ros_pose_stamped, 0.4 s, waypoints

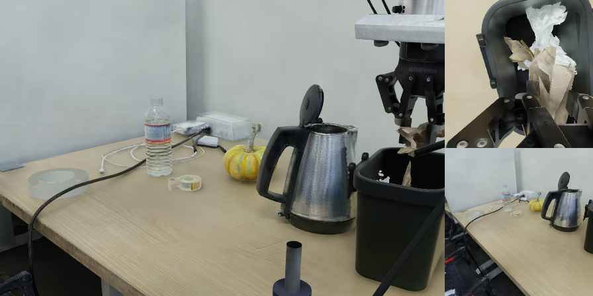R 587 -374 204, 0 0 -100, 5 100 0, 34. Camera -87 -608 384, 70 65 -29, 68 -73 0
pose: {position: {x: 0.5870, y: -0.3744, z: 0.2040}, orientation: {x: 0.025, y: 1.000, z: 0.000, w: 0.002}}
gripper: {position: 0.0339}

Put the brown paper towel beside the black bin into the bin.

pose: {position: {x: 0.5905, y: -0.3754, z: 0.2095}, orientation: {x: 0.026, y: 1.000, z: 0.000, w: 0.004}}
gripper: {position: 0.0000}
